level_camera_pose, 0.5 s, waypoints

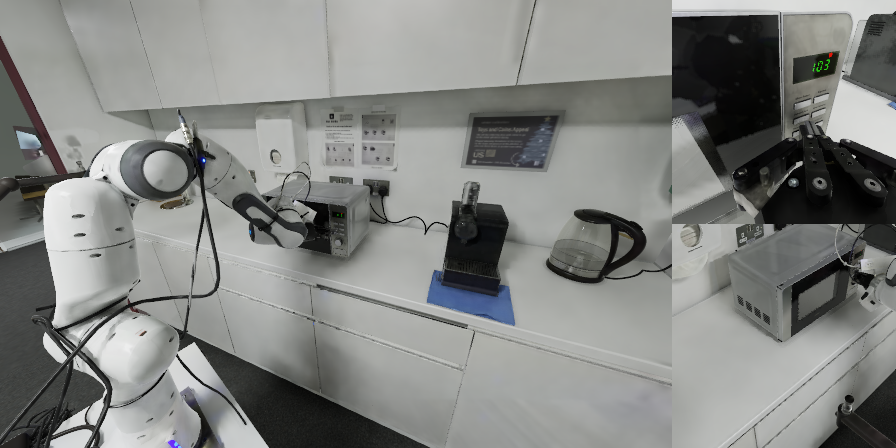R -25 455 923, 76 30 57, 59 2 -81, 0. Camera 594, -2 41 91, 100 4 0
R494614481576530557559502419000

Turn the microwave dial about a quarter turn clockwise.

R492615473576507564556542429040
